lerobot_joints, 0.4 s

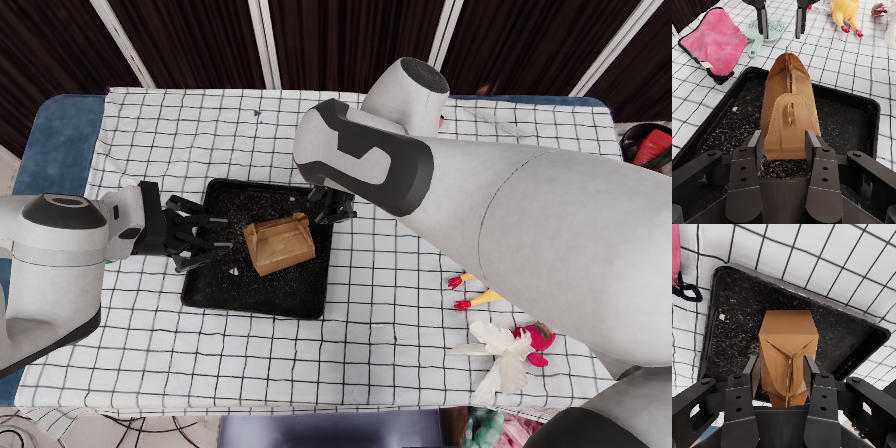R joints 8 16 11 -122 33 135 25, 515 8 153, -11 41 -90, -96 -27 -1, 39. L joints -4 5 15 -144 -70 125 97, 464 189 145, 20 -73 -65, -97 -25 -1, 37. Camera 193 -11 853, 38 -1 -93, -2 -100 1
{"right_j1.pos": 7.8, "right_j2.pos": 15.6, "right_j3.pos": 11.5, "right_j4.pos": -122.5, "right_j5.pos": 32.6, "right_j6.pos": 134.7, "right_j7.pos": 24.5, "right_grip.pos": 46, "left_j1.pos": -4.3, "left_j2.pos": 5.0, "left_j3.pos": 14.6, "left_j4.pos": -144.0, "left_j5.pos": -70.3, "left_j6.pos": 124.7, "left_j7.pos": 96.6, "left_grip.pos": 44}

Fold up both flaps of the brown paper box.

{"right_j1.pos": 5.4, "right_j2.pos": 8.8, "right_j3.pos": 9.5, "right_j4.pos": -121.3, "right_j5.pos": 29.2, "right_j6.pos": 125.4, "right_j7.pos": 25.0, "right_grip.pos": 60, "left_j1.pos": -0.7, "left_j2.pos": -6.7, "left_j3.pos": 17.4, "left_j4.pos": -147.2, "left_j5.pos": -59.8, "left_j6.pos": 120.8, "left_j7.pos": 87.4, "left_grip.pos": 60}
